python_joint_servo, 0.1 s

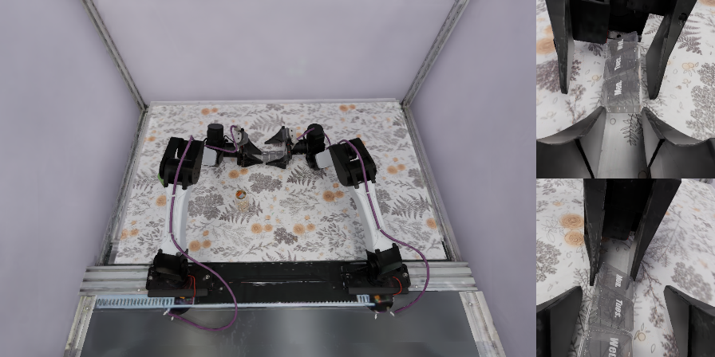R joints 19 152 90 58 -74 -16, 469 26 29, -5 100 -2, 97 5 22, 86. L joints -11 143 81 33 77 28, 460 56 17, 1 -99 -11, -100 -1 -1, 39. Camera -196 25 966, 51 0 -86, -1 -100 -1
right.servo_j([0.328, 2.651, 1.577, 1.008, -1.287, -0.279])
right.gripper.move(0.086)
left.servo_j([-0.190, 2.502, 1.421, 0.581, 1.349, 0.488])
left.gripper.move(0.039)

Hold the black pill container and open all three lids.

right.servo_j([0.336, 2.607, 1.573, 1.023, -1.287, -0.314])
left.gripper.move(0.020)
